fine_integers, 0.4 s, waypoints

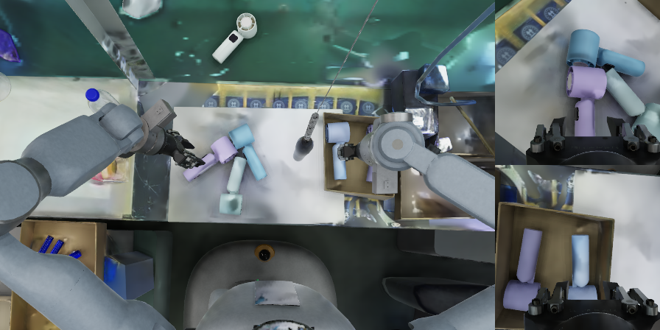R 407 -191 132, 12 10 -99, -6 99 10, 44. L 401 184 82, -3 -44 -90, -77 -57 30, 54. Camera 208 42 1285, 14 1 -99, 3 -100 -1
40657,-19110,13190,-867,30181,1499,4413,40133,18444,8250,24486,-11544,2256,5394

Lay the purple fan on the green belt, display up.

40664,-19136,13262,-884,30181,1474,4452,40565,17554,5813,23830,-11051,1539,4826
